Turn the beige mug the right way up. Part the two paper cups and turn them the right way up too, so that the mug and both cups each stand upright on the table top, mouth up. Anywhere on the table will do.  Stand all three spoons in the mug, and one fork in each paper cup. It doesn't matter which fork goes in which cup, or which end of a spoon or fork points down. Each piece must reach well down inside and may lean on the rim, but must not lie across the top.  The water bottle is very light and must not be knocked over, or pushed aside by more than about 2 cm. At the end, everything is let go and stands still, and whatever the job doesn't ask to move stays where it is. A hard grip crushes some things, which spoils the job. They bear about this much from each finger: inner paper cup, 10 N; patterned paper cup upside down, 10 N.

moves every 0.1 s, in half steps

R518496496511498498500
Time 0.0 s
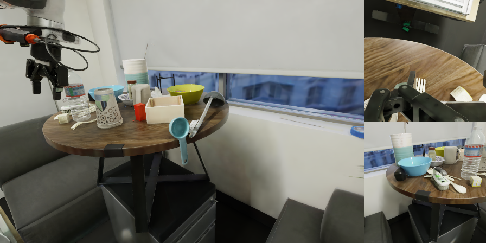C522 R390534390478597486409484538088e355455291

R534490493522496497500
R573480486545492493500
R603472476564488489500
R619466465576486483500
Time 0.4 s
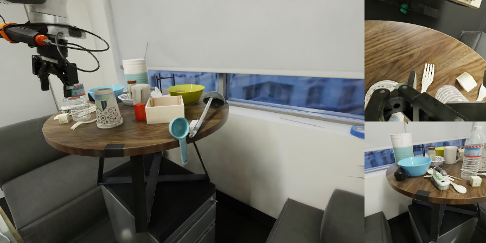C522 R401531391479598504407479532088e353458285

R618464458580484480500
R599470462574486478500
R580474467565486479500
R557482478549490482500
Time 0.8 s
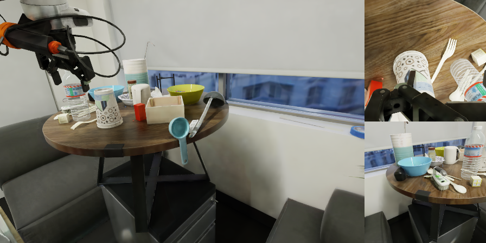C522 R417526386485592536405477519088e348467271

R542488483536492483500
R525494490522494487500
R515498495512496490500
R510500497507496492500
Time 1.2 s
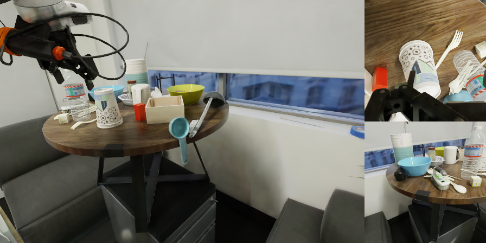C522 R420525385487588545403479515088e347472267

R508502496505498493500
R508502496504498495500
R508500495504498495500
R507500494504498495500
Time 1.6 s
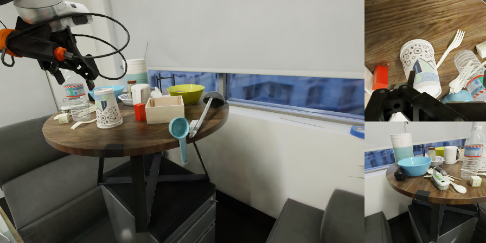C522 R421525385488588546403480513088e346472266

R504500495
hold
hold
hold
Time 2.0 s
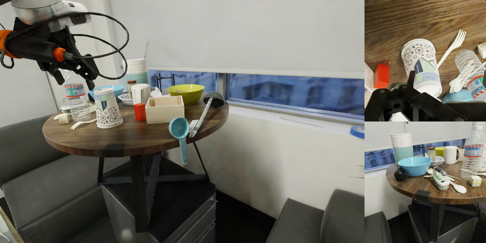C522 R421525384489587547403481513088e346473265

hold
hold
hold
R505492508508494501484
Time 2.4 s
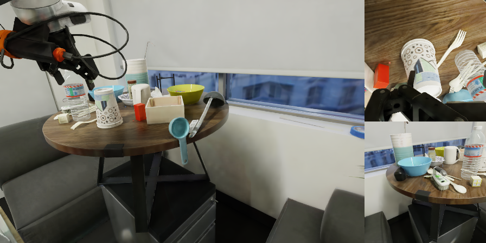C522 R421525384489587548403481513088e345474265

R509486516516488502484
R515474535537474505487
R516462555553462507500
R520466573568452506500
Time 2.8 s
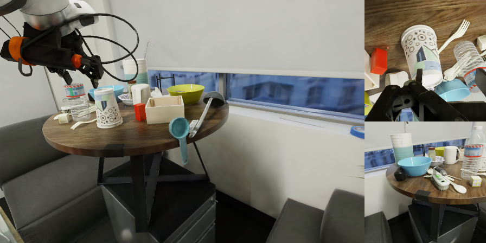C522 R425523387484578560402482498072e352475262

R525470584577446505500
R524488581578450501500
R520502573577456500500
R515508559566466499500
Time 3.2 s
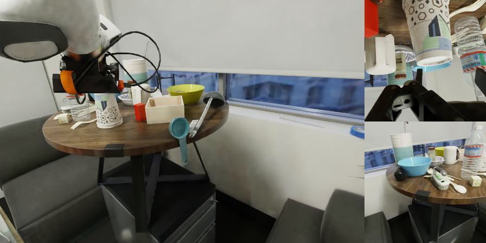C522 R429525398468553579406489469072e373481255

R510510548559472500500
R504502536547480500500
R503494527538484501500
R502486518525490503500
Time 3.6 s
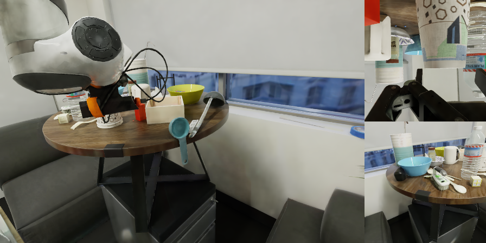C522 R430529402460536584410499457072e386489252

R502480511516494502500
R505478508509498503500
R505480508506498502500
R505484508
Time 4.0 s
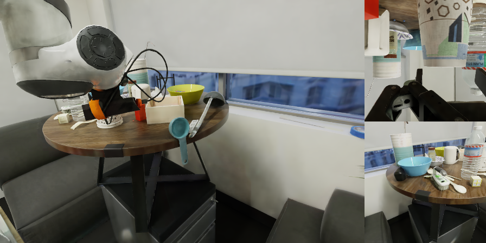C522 R430528403459533585410500456072e388491251

R505484508
R506486507
R504490506
R503494503
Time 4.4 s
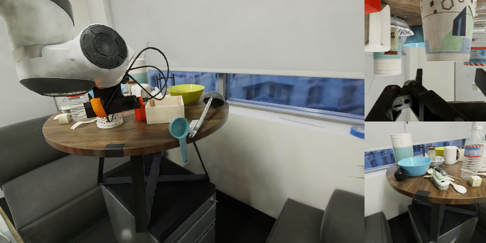C522 R431527403458531585410500456072e389491251

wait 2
R499502497
R497502497
R497502497
R497502497
R490520511
R480536525
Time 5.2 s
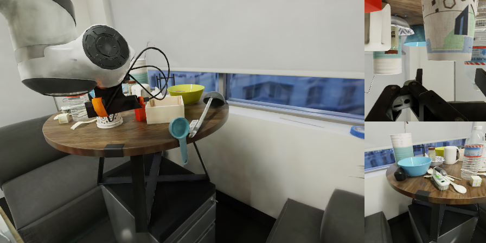C522 R431527404458531585411500455072e391492252

R474562537
R473580545
R481586536
R489584524
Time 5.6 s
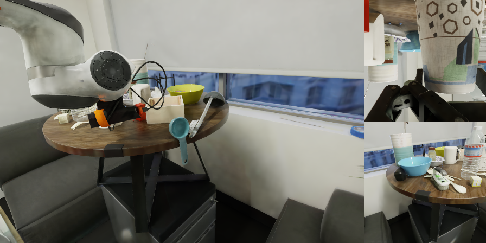C522 R427536409456529585411499454072e397493253

R498570510497504497500
R503558503497506497500
R504544501495506496500
R502536501495504496500
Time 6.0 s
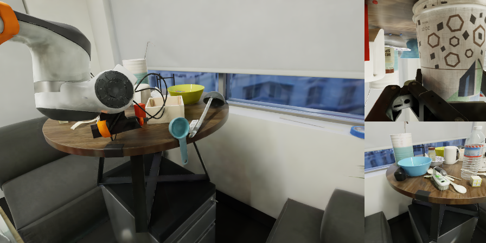C522 R427542410456528585411499454072e400494254

R499532502495504496500
R501530503496504494500
R501530504496504494500
R499530504496502494500
